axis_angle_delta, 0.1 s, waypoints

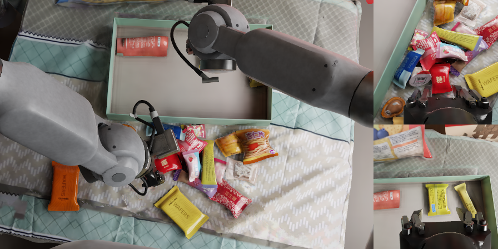R 537 -28 92, 27 2 -96, 10 -100 1, 67. L 283 55 17, 10 -18 -98, -88 -47 0, 40. Camera 120 -30 1170, 22 3 -97, 14 -99 0

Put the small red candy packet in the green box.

right position: 0.1 -0.1 0.0; rotation: 0.09 -0.13 0.99 0.7; gripper: 6.8
left position: -0.6 0.6 1.2; rotation: 0.03 0.29 -0.96 0.7; gripper: 3.7
